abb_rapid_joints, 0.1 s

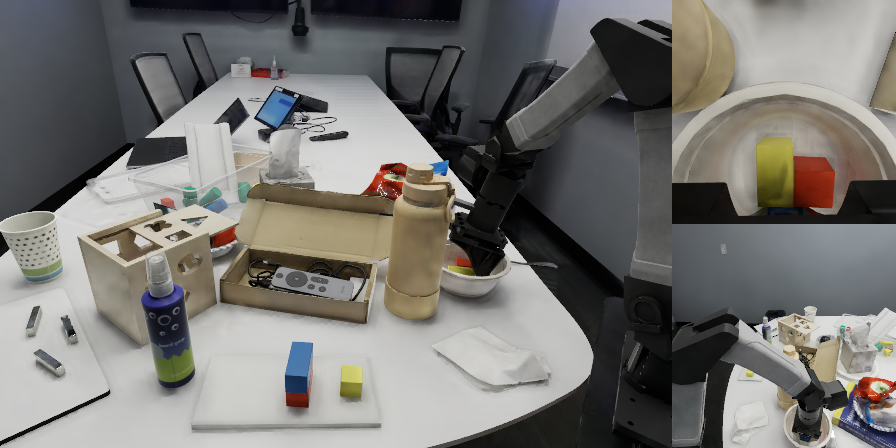R joints -34 108 62 -37 -14 -60, 268 -174 28, 22 14 -96, 45 -89 -3, 27. Camera 111 554 458, 51 -74 -44, -82 -58 3
MoveAbsJ [-33.8,108.5,61.7,-37.0,-14.0,-59.6], vmax, fine, tool0;
g_MoveTo 27.3;

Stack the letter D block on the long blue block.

g_MoveTo 20.0;
